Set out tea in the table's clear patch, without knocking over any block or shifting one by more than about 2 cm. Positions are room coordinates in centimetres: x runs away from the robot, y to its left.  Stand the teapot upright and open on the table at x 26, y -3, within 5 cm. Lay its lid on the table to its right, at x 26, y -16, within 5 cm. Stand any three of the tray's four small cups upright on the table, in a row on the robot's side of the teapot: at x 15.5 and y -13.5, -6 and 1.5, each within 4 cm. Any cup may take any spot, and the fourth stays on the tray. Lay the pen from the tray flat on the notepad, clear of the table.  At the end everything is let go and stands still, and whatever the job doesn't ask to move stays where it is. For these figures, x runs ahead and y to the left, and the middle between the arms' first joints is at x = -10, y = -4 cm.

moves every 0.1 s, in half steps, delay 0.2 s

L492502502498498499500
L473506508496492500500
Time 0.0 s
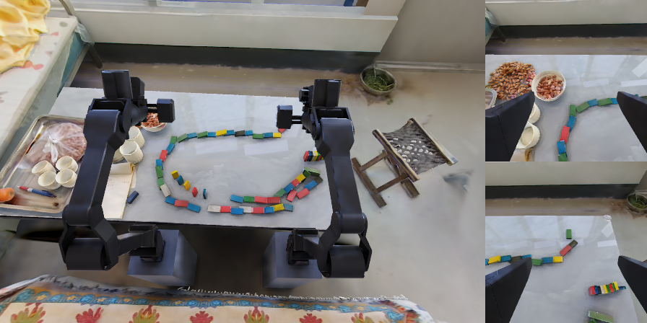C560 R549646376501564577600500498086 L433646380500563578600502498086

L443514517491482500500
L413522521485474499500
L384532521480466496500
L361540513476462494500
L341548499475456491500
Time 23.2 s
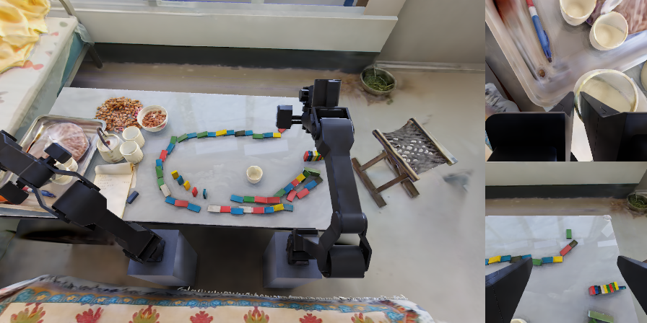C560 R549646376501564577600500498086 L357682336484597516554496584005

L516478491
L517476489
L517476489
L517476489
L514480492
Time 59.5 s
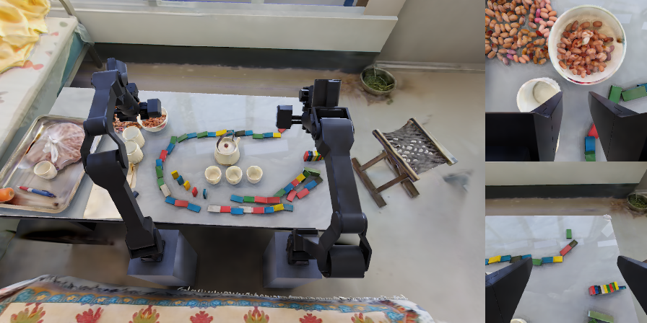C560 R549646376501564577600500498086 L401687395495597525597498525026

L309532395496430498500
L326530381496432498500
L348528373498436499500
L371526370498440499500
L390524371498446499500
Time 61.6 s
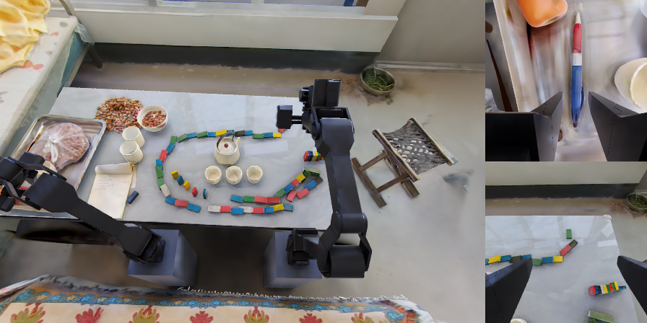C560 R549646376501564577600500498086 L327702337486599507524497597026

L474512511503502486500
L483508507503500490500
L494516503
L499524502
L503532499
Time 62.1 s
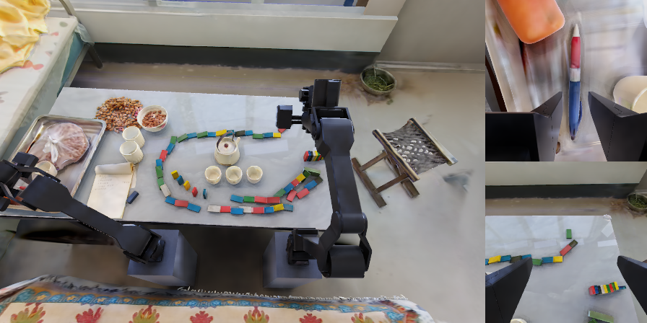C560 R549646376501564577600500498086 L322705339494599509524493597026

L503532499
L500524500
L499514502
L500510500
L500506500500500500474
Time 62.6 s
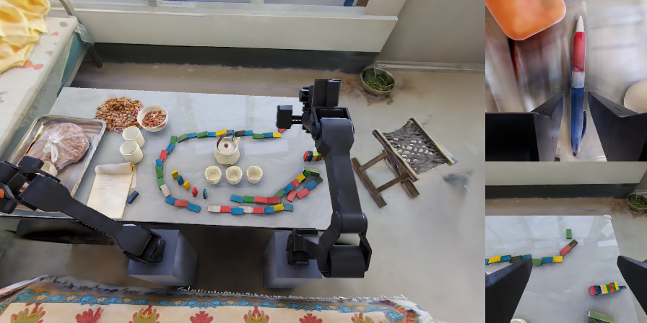C560 R549646376501564577600500498086 L323711339494599509524493597026

L500504500500500500474
L500502500500500500488
L502502501498500499489
L500500500498500499489
L500500500500500500489
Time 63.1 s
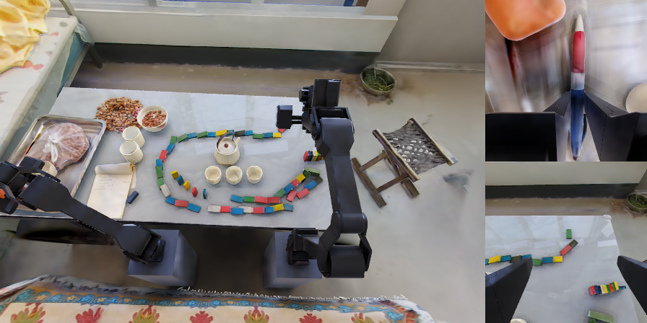C560 R549646376501564577600500498086 L323712339494599509524493597011

L500488500
L501476498
L500470500
L500470500
L498468499
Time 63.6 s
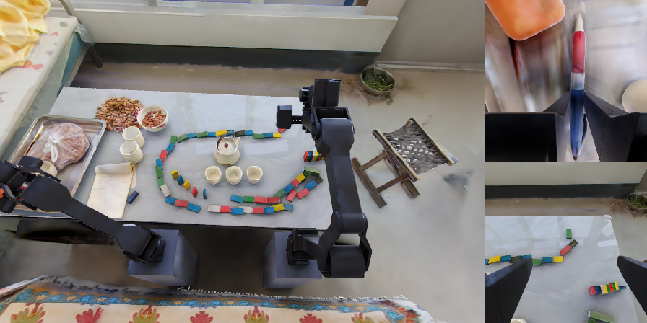C560 R549646376501564577600500498086 L323708339494599509524493597011

L500468500
L500470500
L500472500
L499482502
L500494500
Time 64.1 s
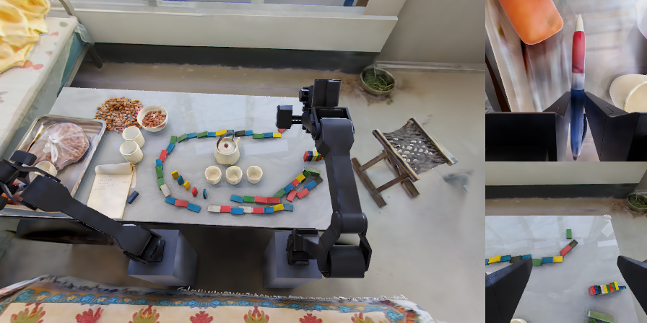C560 R549646376501564577600500498086 L322701339494599509524493597011

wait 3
L504498502500502500490
L515496506500508500490
L531490510500514500490
L547486514500520500490
L560486515500526500490
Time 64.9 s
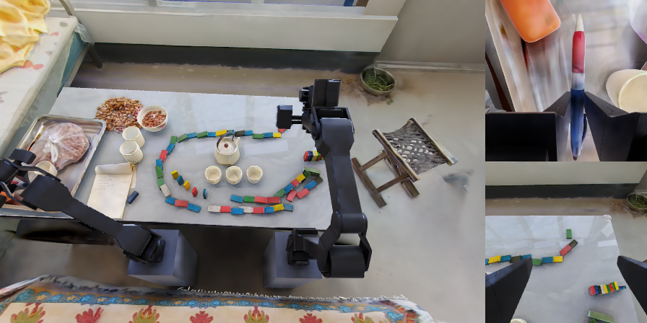C560 R549646376501564577600500498086 L325699340494599509528493596011

L572484514500532500490
L585486512500536500490
L594488508501538498490
L602494501501540498490
L607500497500540500490
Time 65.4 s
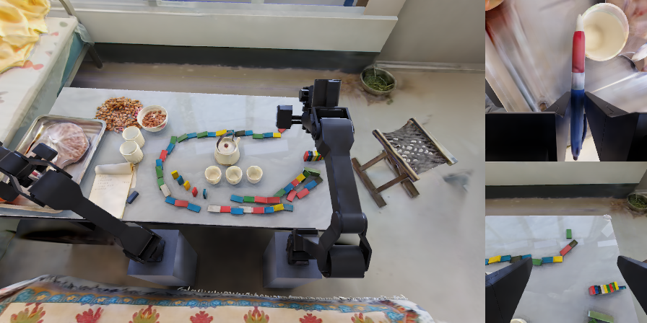C560 R549647376501564577600500498086 L344695343498599511553492584011

L606506490500540500490
L603510486501540498490
L596514482501536498490
L589518478500532500490
L578518479502528501490
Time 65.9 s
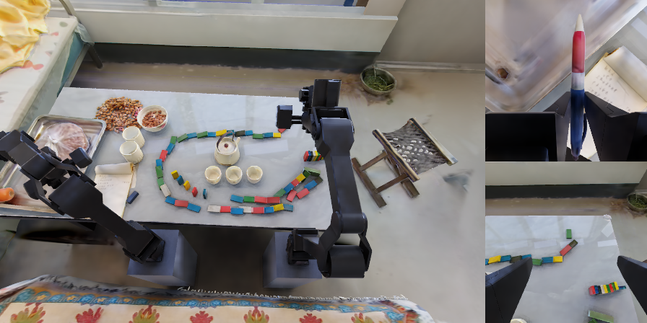C560 R549647376501564577600500498086 L370696340503599512578490561011

L563518480502524501490
L544514486500518500490
L528508490500512500490
L511502497
hold
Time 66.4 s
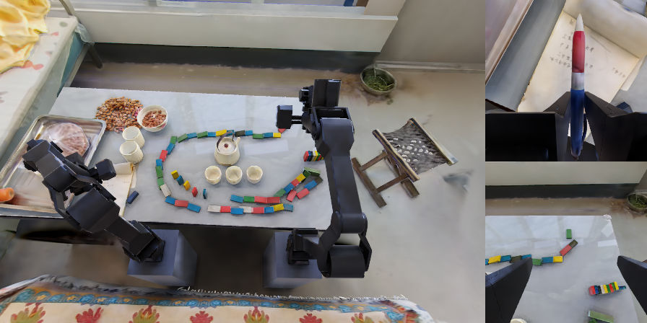C560 R549647376501564577600500498086 L385699336505599512588490546011

hold
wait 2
L500510500
L500524500
L502532501
L503532499
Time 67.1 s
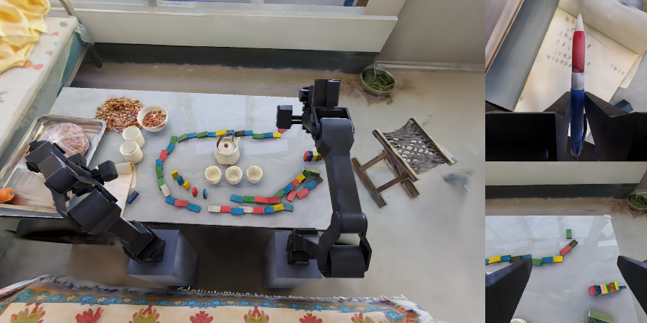C560 R549647376501564577600500498086 L385701336504599513589490545011

L501530498
L501530498
L500530500
L500522500
L501514498
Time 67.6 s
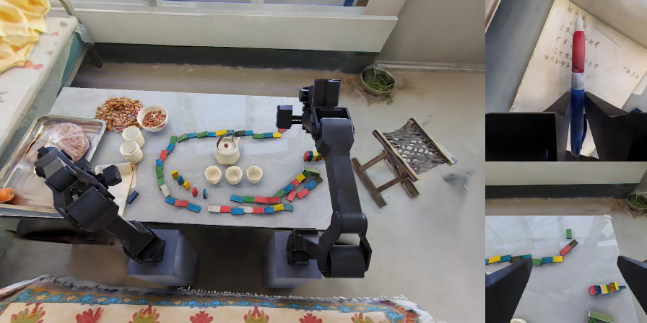C560 R549647376501564577600500498086 L385709336504599513589490545011

L501506498500500500514
L501504498500500500514
L500502500500500500513
hold
hold
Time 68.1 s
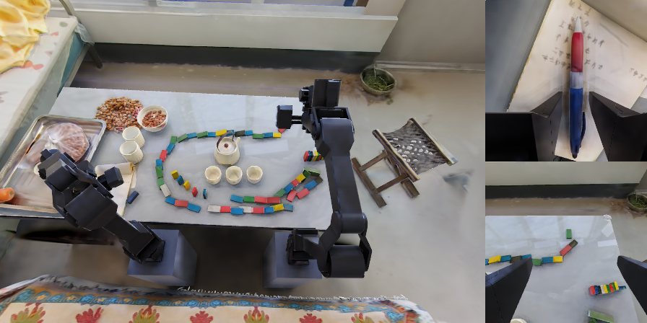C560 R549647376501564577600500498086 L385710336504599513589490545026

hold
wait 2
L500488500
L501476498
L499468502
L500468500
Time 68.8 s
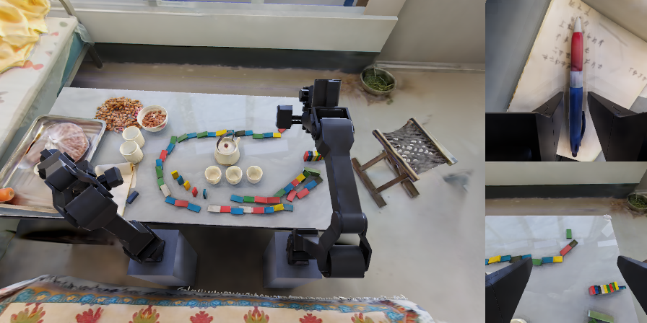C560 R549647376501564577600500498086 L385708335505599513589490545025

L499470502
L497468501
L500470500
L499468502
L497480501
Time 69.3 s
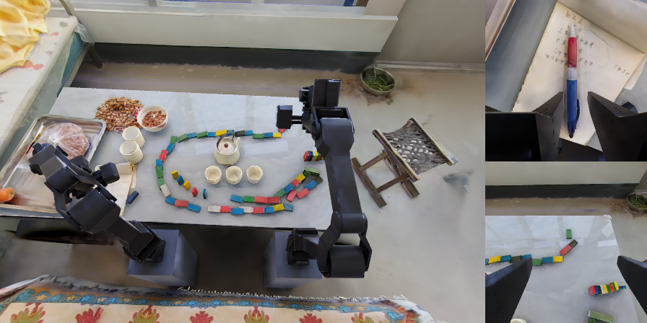C560 R549647376501564577600500498086 L385701336504599513589490545025

L497492501
hold
hold
R477516508498490499500
R419556526492464498500
R346608532486434497500
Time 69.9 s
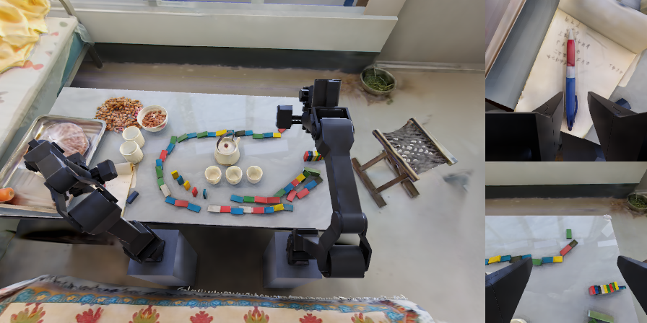C560 R548647376500564576600500500086 L385699336504599513589490545025

R297644512483414493500
R290652476483410493500
R319630451487420495500
R385586453492448498500
R453536477498478499500
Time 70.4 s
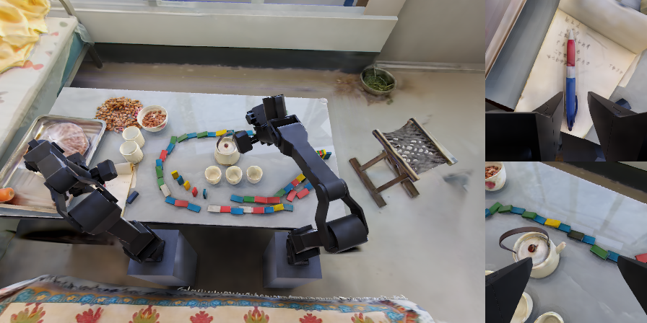C560 R503679375458574552578501562086 L385699336504599513589490545025

R492506498
hold
hold
hold
hold
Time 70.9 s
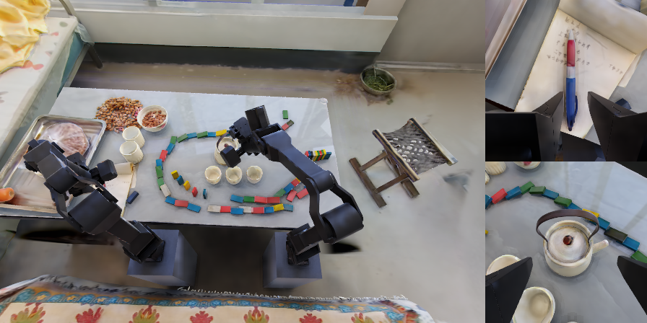C560 R498684372454575547572501569086 L385699336504599513589490545025

R491506504500500500460
R482512508500500500460
R477514513500500500460
R479516514500500500482
R484512509
R485514510
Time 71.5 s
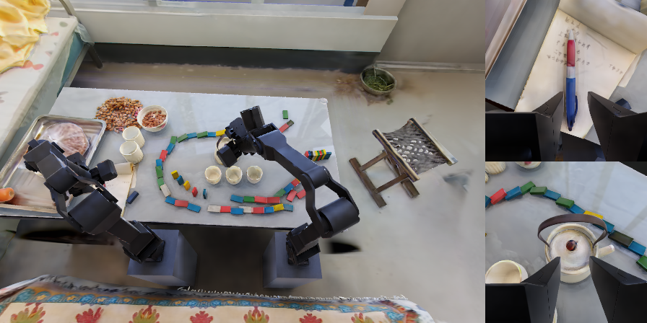C560 R494687374454575547572501570033 L385699336504599513589490545025

R486518513
R485520515
R485520515
R488520514
R489518512
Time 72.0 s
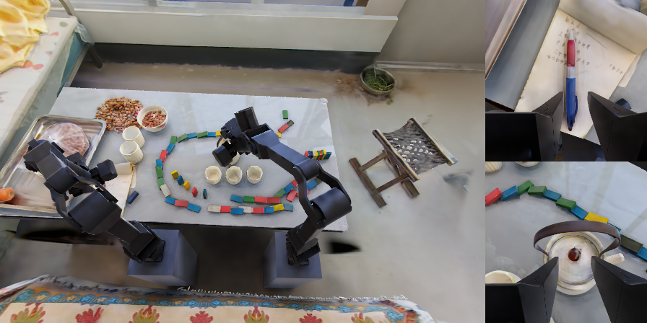C560 R490691377454575547572501570032 L385699336504599513589490545025

R489516512
R490516510
R491510509
R494506506
R495506504
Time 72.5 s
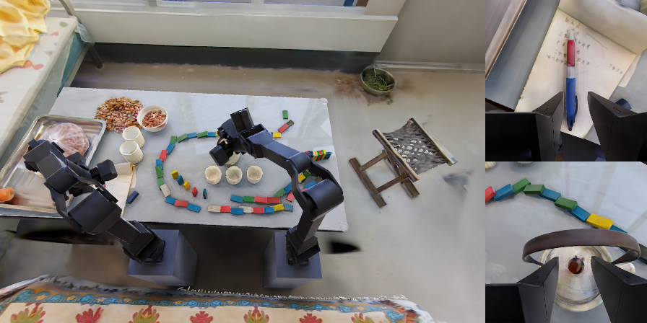C560 R488695380454575547572501570032 L385699336504599513589490545025

R498504504500500500467
R499502502500500500467
R500500500500500500483
R500500500500500500487
R500500500500500500487
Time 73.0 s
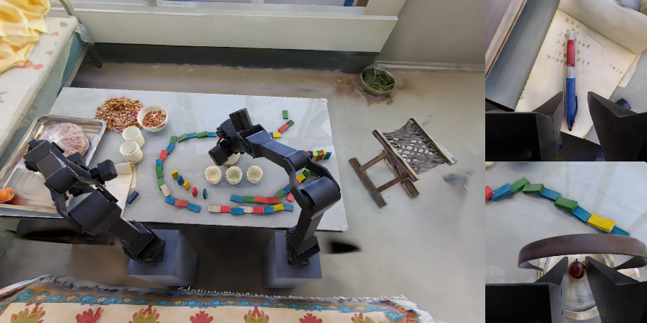C560 R487696380454575547572501570014 L385699336504599513589490545025

R500500500499500502487
R500488500
R500476500
R500466500
R500466500
R500476500
R499488502
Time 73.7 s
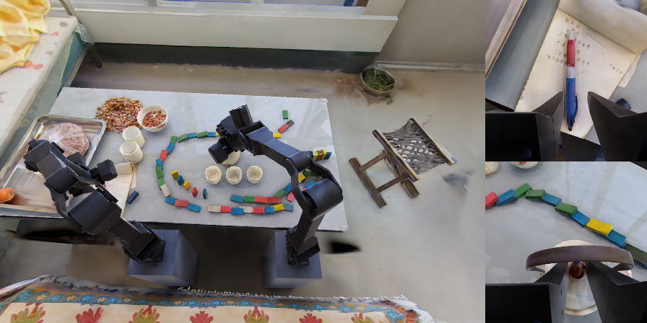C560 R487691380453575547572501570014 L385699336504599513589490545025

hold
hold
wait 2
R508498490
R517500482
R521502478
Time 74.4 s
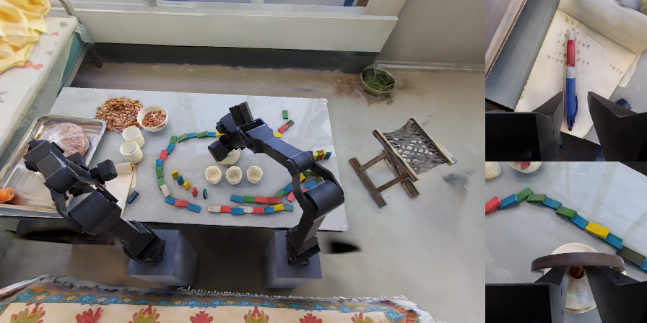C560 R488689380453575547572501570014 L385699336504599513589490545025

R520502477
R521502478
R521502478
R512502486
R516502500501508498490
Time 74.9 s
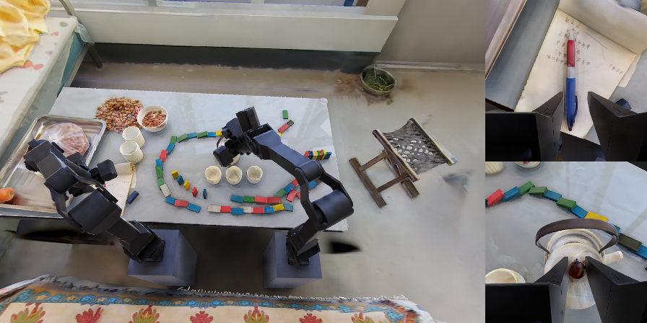C560 R493689375453575547572502569014 L385699336504599513589490545025

R524502506501516498490
R530502507498520499490
R530500507499520502490
R528502506500520500490
R530504507500520500490
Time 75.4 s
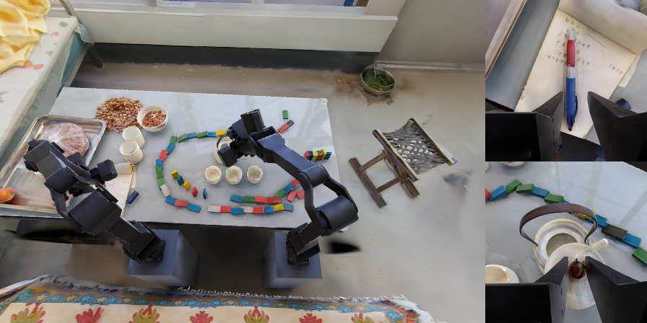C560 R498689375459575552579501561014 L385699336504599513589490545025

R529500509500520500490
R530500507500518500490
R529500509500520500490
R527512505498516499490
R522520505500514500490
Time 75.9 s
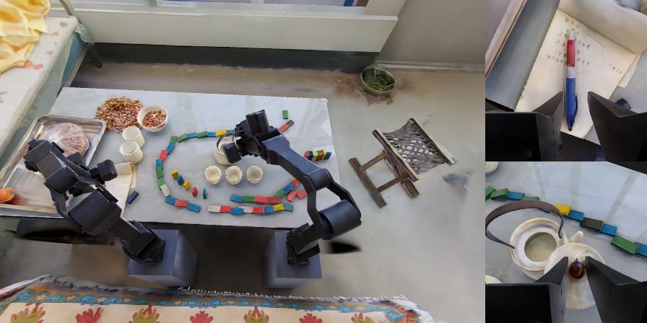C560 R505689378469575558588501547014 L385699336504599513589490545025

R520522504500514500490
R520524504500514500490
R519524506500514500490
R516520504500510500490
R516518504500510500490
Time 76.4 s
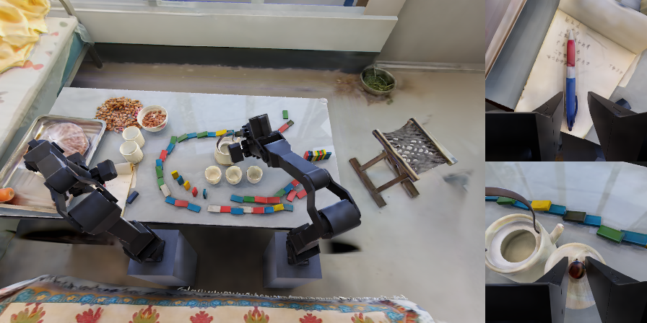C560 R511694379476575562593500536014 L385699336504599513589490545025

R519522503498512499490
R520524504500514500490
R520524504500514500490
R519524506500512500490
R516520504498510499490
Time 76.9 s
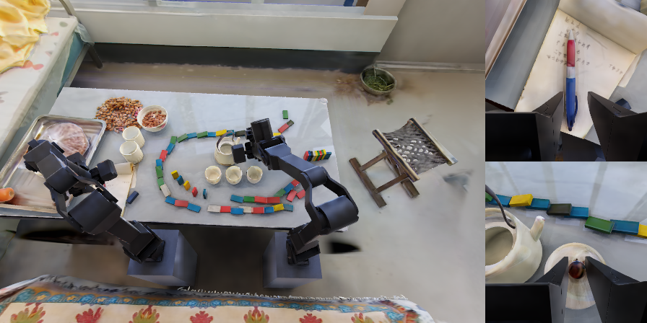C560 R515699380483575564597500526014 L385699336504599513589490545025

R516520504500510500490
R519522503500512500490
R520524504500514500490
R520522504500514500490
R520524504500512500490
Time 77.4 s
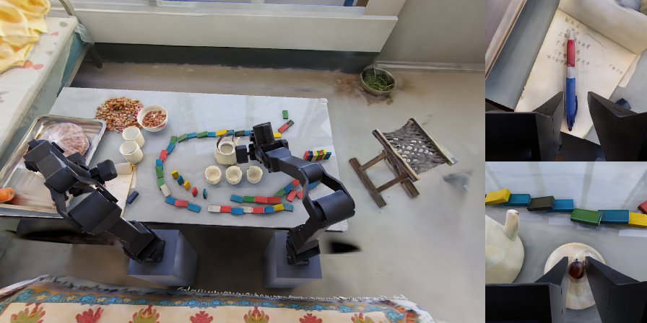C560 R520704381489575565599500516014 L385699336504599513589490545025

R517520502498510499490
R508514502
R502512501
R500508500500500500519
R501504498500500500519
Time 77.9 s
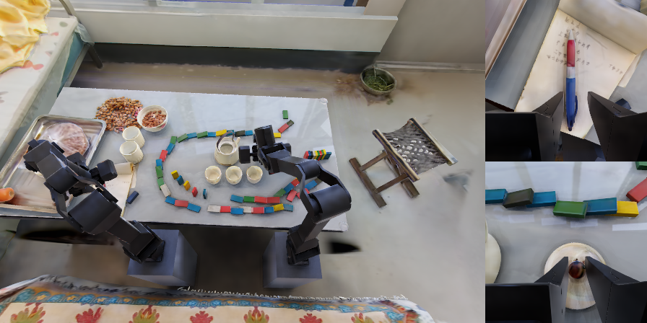C560 R523708382494575566600500509014 L385699336504599513589490545025

R501502498500500500517
hold
hold
R499504497
hold
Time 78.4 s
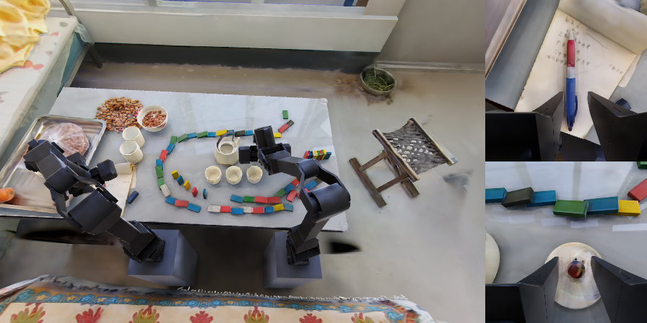C560 R523709382494575566600500509032 L385699336504599513589490545025

R501490494
R501480487
R501474485
R502474483
R502476483
R500476484
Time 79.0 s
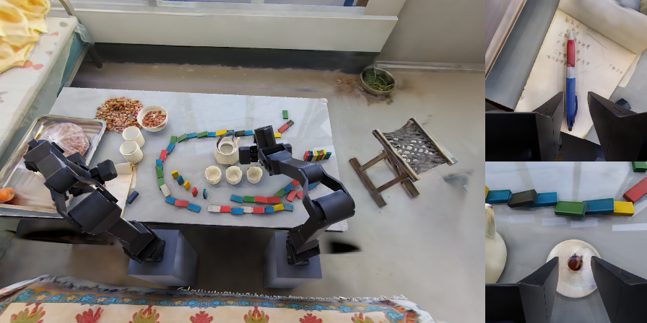C560 R523705379494575566600500509032 L385699336504599513589490545025

R501476482
R501476485
R500486491
R501496498
hold
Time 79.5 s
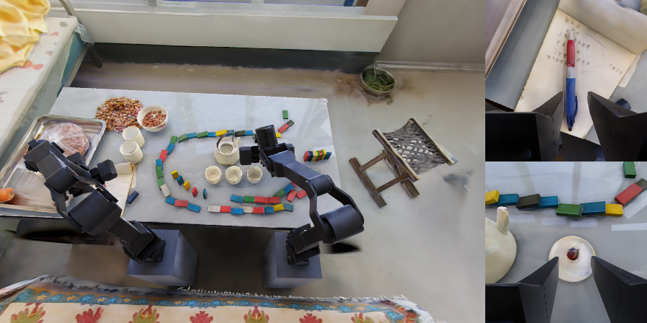C560 R523699376494575566600500509032 L385699336504599513589490545025

hold
hold
hold
hold
hold
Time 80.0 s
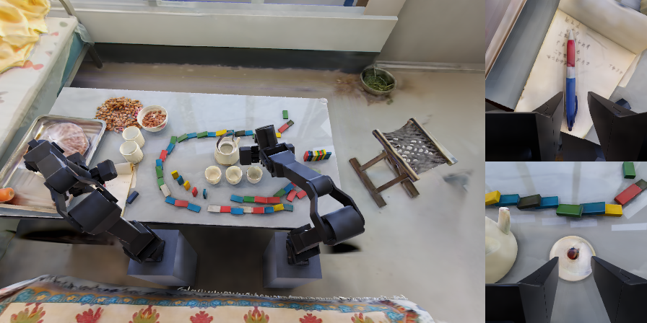C560 R523699376494575566600500509032 L385699336504599513589490545025

hold
hold
hold
hold
hold
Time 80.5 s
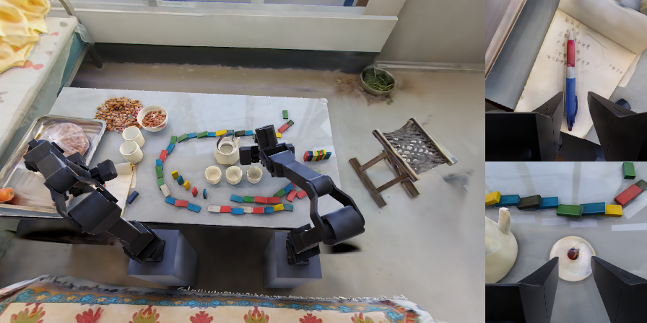C560 R523699376494575566600500509032 L385699336504599513589490545025

hold
hold
hold
hold
hold
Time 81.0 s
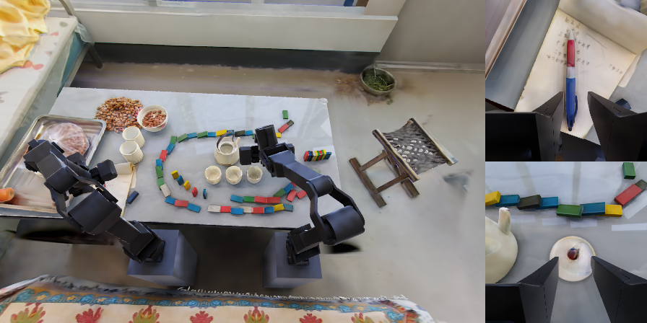C560 R523699376494575566600500509032 L385699336504599513589490545025

done
